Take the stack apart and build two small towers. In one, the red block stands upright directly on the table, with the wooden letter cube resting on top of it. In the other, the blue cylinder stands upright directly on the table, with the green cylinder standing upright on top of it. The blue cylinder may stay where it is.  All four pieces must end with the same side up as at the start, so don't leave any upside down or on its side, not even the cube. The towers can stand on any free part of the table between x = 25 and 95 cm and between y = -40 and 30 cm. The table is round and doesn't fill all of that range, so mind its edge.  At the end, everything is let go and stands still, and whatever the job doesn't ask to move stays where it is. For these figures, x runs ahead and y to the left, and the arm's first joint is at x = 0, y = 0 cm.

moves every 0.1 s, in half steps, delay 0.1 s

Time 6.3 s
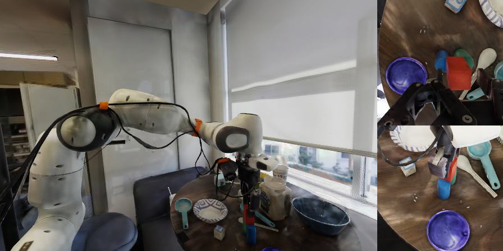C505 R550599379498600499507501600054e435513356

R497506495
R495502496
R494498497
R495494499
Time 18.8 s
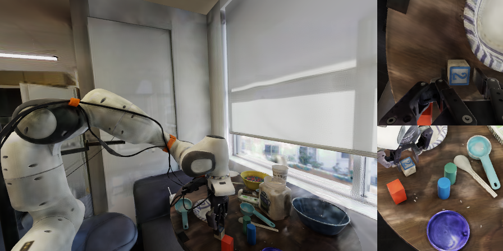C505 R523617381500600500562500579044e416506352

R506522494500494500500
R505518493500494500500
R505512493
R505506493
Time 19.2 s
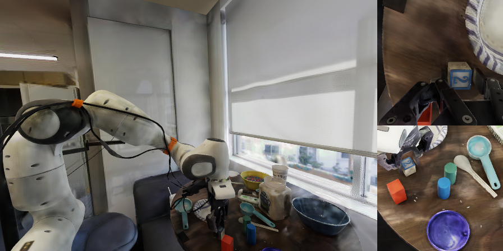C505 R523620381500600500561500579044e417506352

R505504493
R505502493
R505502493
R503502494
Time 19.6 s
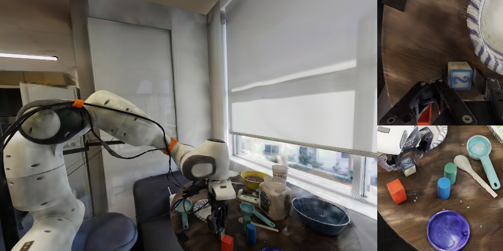C505 R523620381500600500560500580044e417506352

R502502496
hold
hold
hold
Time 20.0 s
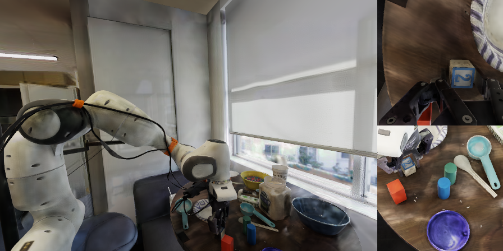C505 R524621380500600500559500580044e418506352

hold
R501498502500500500460
R501498502500500500460
R501498502500500500460
R501498502500500500469
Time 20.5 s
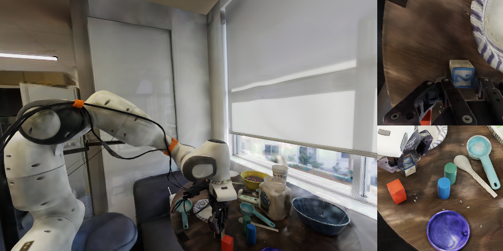C505 R524621380500600500559500580031e418506352

R501500502500500500472
R501500502500500500472
R501500502500500500472
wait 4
R501470502
R501440502
R499400487
R495370471499502503490
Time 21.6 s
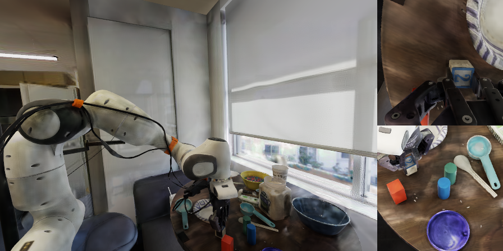C505 R525618380501600500559499580029e417506352

R496388445
R497420426
R497456421
R493480428
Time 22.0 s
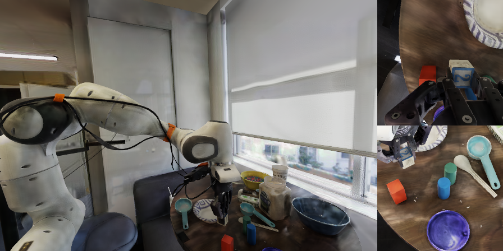C505 R527603374502600501560498580029e412505350

R493490447
R491494457
R491494464
R491496468
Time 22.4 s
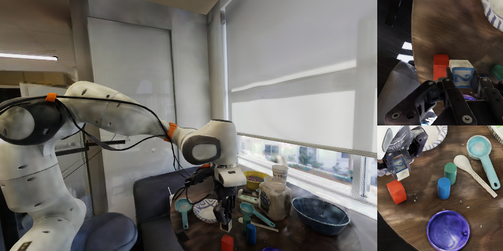C505 R527602367502600501560498580029e411505348

R491496468
R491498468498502504490
R491500468
R491500468
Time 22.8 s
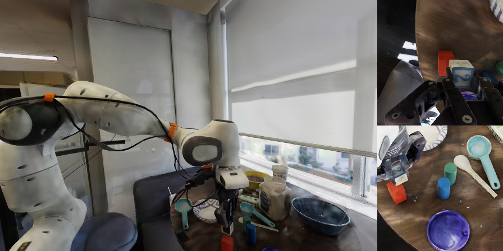C505 R528602364502600501561498580029e411505348

R491500473
R491500480
R489500485
R489500488
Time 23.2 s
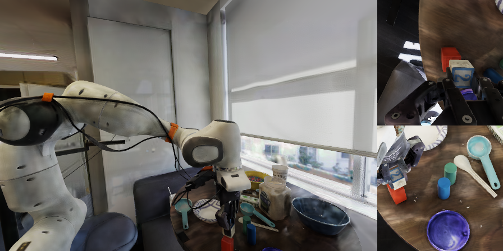C505 R528602362502600501561498579029e411505348

R489500488
R490500487
R491500489
R496498493
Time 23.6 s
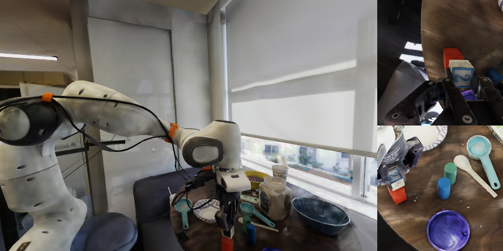C505 R527602361501600501561499579029e411505348

R496498498
hold
hold
hold
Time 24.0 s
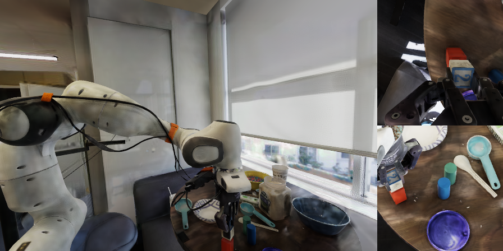C505 R527602360500600500561500579029e411505348

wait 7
R499508503
R499514503
R501518502
R501522502
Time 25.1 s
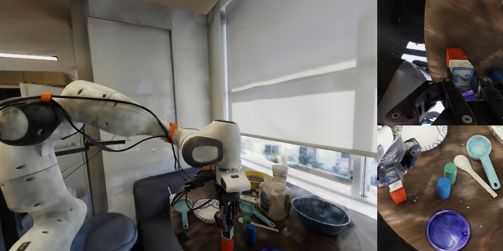C505 R526603360500600500561500579029e411505348

R504524502
R508520502
R511516503
R514512504
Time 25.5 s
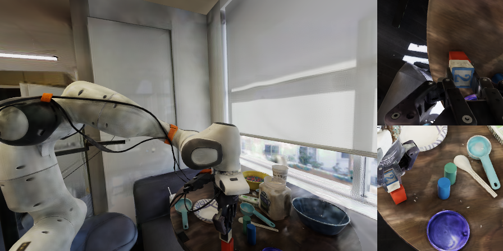C505 R525604360498600500561501579029e411505348

R515510503
R515510503
R515510503
R513510502
R508508502
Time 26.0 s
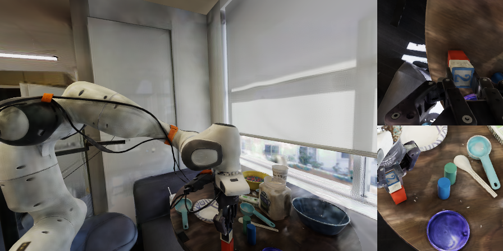C505 R526605360500600500561500579029e411505348

R505506501
hold
hold
hold
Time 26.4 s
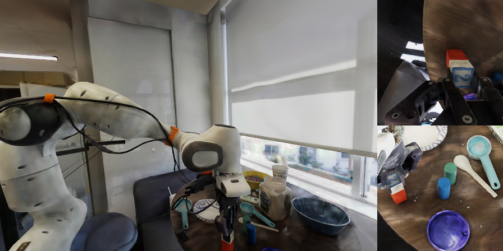C505 R527606360500600500561500579029e412505348

R500502500500500500525
R500502500500500500525
R500502500500500500525
R500500500500500500517
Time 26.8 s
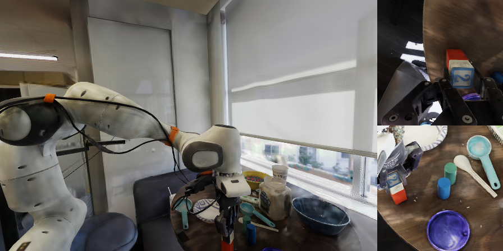C505 R527606360500600500561500579041e412505348

R500498500500500500508
R498496501
R498494501
R498494501
R498494501
R498494501
R500494500
R500496500
R502466503500502500500
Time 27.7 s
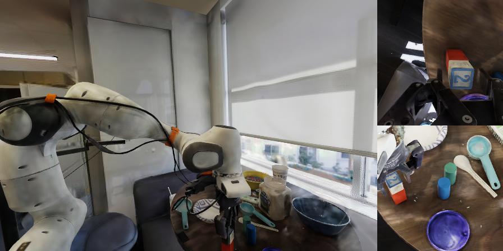C505 R527606361500600500561500579054e412505348

R506440506500506500500
R528418530499516503500
R549408553499528503500
R565434569500532504500
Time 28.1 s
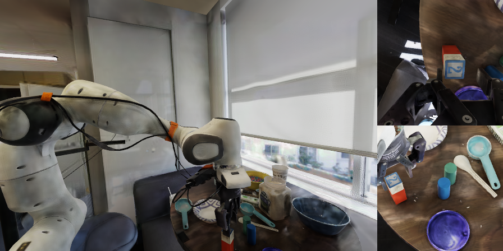C505 R529598362502600500564498577054e412505348

R576468576499530507500
R582498575500530509500
R565514553500522509500
R561528550500522509500
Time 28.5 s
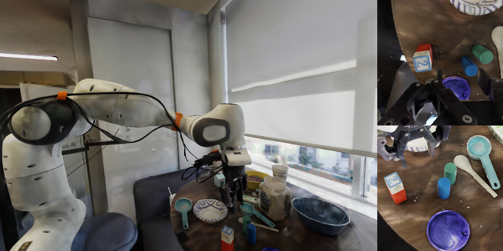C505 R538590372504600499574498568054e418507351

R554534545502522508500
R552532546502522508500
R546530545502518508500
R540526537504514507500
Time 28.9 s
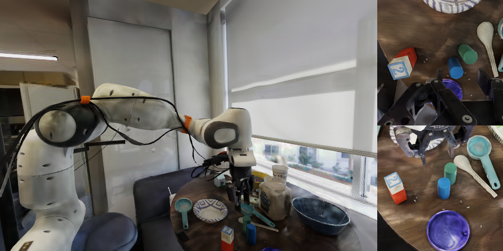C505 R545594378503600498580499561054e427509354

R528528528504514507500
R520528519503512505500
R512528514503512505500
R512528514503510505500
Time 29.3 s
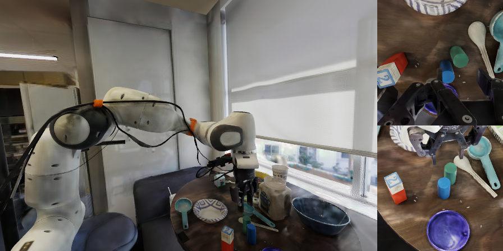C505 R548597381502600498583500556054e431511355

R512528514504510502500
R512528514504508502500
R512528514504508502500
R511526512504508502500
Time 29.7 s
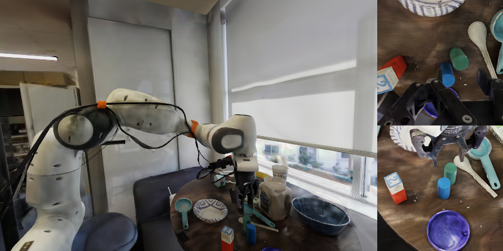C505 R549600382501600498584500554054e433512356

R511520512504506502500
R509516511504504502500
R509512511505504501500
R509510511505504501500
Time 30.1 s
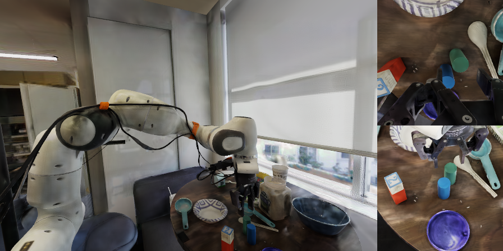C505 R549602382500600498585501553054e434512356

R508510509
R508510507
R508508502
R507504501
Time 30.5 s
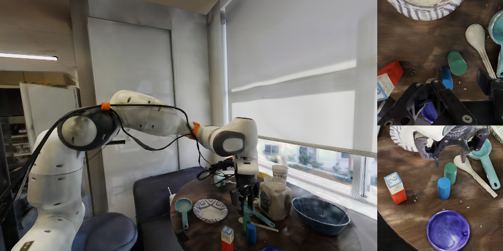C505 R549603383500600500586500552054e434512356

R503500498
R502498496
R500496496
R498498497
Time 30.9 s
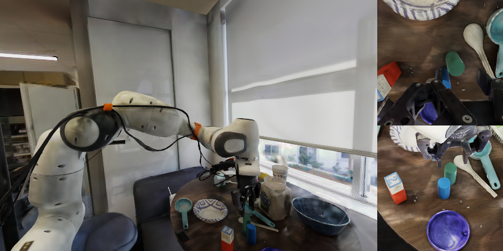C505 R550603384500600500586500551054e435513357

hold
R496500500
R496500500
R496500500
R496500500
R496500500
R496518500
R496532500
R497542499
R498542501
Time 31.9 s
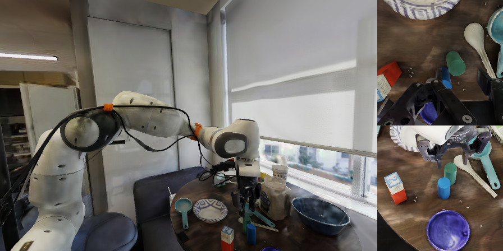C505 R550604383499600500586501551054e436513357

R500538500
R500532500
R500528500
R500526500
